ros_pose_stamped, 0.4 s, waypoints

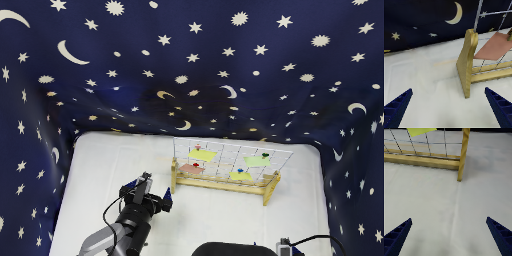R 240 -221 114, 79 12 -59, 15 -99 -1, 103. L 387 181 181, 81 -17 -55, -22 -98 -2, 103. Camera 75 54 1230, 45 1 -89, 7 -100 2
right_pose: {position: {x: 0.2395, y: -0.2210, z: 0.1145}, orientation: {x: -0.891, y: -0.063, z: -0.449, w: 0.038}}
right_gripper: {position: 0.1034}
left_pose: {position: {x: 0.3872, y: 0.1813, z: 0.1810}, orientation: {x: 0.876, y: -0.103, z: 0.470, w: 0.042}}
left_gripper: {position: 0.1034}

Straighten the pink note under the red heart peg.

left_pose: {position: {x: 0.3818, y: 0.1592, z: 0.1818}, orientation: {x: 0.850, y: -0.117, z: 0.512, w: 0.043}}
